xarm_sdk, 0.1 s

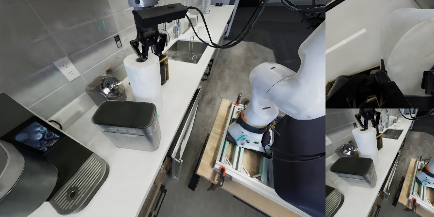R 474 138 314, 0 2 -100, 43 90 2, 38. Camera 189 489 539, 38 -52 -76, -85 -51 -8
arm.set_servo_cartesian([473.8, 137.6, 313.8, 178.8, -0.3, 154.6])
arm.set_gripper_position(378)

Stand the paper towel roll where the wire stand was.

arm.set_servo_cartesian([513.3, 153.4, 286.7, 179.9, 0.2, 153.9])
arm.set_gripper_position(4)
